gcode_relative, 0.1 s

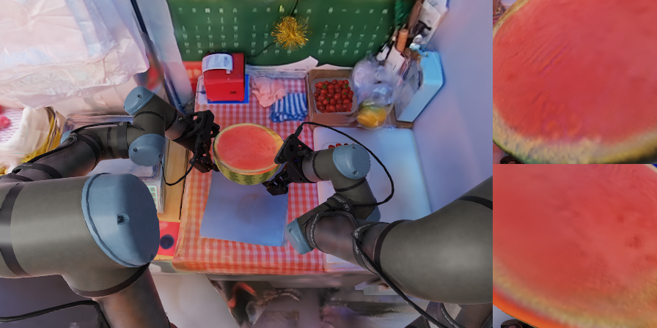R 495 -79 47, 30 53 -80, 87 -50 0, 88. L 546 64 46, -12 -63 -77, -99 17 1, 88. Camera 73 -2 977, 43 0 -90, -1 -100 0

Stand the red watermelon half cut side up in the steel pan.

T1 G91 G1 X0.2 Y0.0 Z1.8 A0.0 B0.0 C0.0 S87.4
T2 G91 G1 X0.4 Y0.1 Z1.7
